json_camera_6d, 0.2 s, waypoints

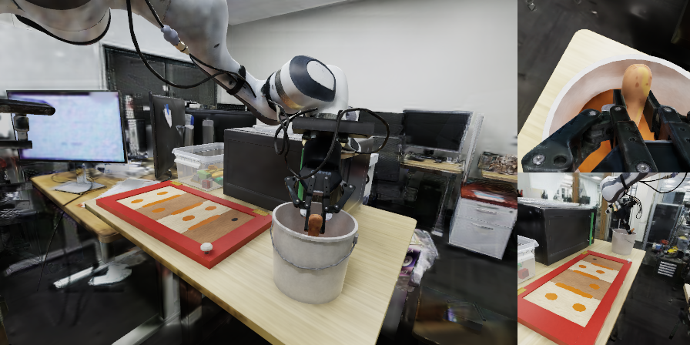R 103 98 460, -18 93 -33, -97 -11 20, 23. Camera 354, 5 -96 -27
{"arm": {"position": [0.103, 0.098, 0.460], "rotation": [-0.151, -0.360, -0.920, -0.973, -0.111, 0.204], "gripper": 0.023}}

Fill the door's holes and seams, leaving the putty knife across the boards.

{"arm": {"position": [0.101, 0.096, 0.459], "rotation": [-0.151, -0.360, -0.921, -0.973, -0.111, 0.202], "gripper": 0.000}}
